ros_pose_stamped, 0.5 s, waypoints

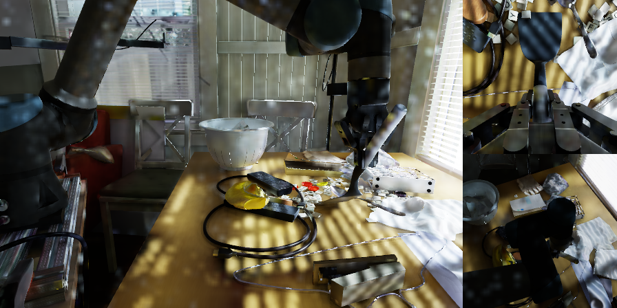R 645 -270 159, 0 -12 -99, 97 -24 3, 18. Camera 165 -668 322, 40 88 -27, 91 -41 0
pose: {position: {x: 0.6447, y: -0.2697, z: 0.1593}, orientation: {x: 0.788, y: 0.613, z: -0.038, w: 0.047}}
gripper: {position: 0.0175}

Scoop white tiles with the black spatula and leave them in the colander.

pose: {position: {x: 0.6411, y: -0.2777, z: 0.1225}, orientation: {x: 0.789, y: 0.613, z: 0.036, w: -0.018}}
gripper: {position: 0.0002}
